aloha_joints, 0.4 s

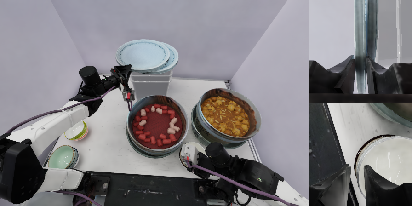R joints 50 32 31 -51 -14 -16, 82 -160 114, 21 61 -77, 95 -31 1, 20. L joints -13 86 60 25 39 90, 446 122 337, 62 -79 -2, -3 1 -100, 15. Camera -12 0 711, 58 1 -81, 3 -100 1
[-0.220, 1.497, 1.052, 0.428, 0.683, 1.564, 0.18, 0.878, 0.561, 0.545, -0.890, -0.240, -0.287, 0.23]

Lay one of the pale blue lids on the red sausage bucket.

[-0.429, 1.280, 0.994, 0.321, 0.424, 1.545, 0.00, 0.884, 0.578, 0.632, -0.958, -0.218, -0.261, 0.24]
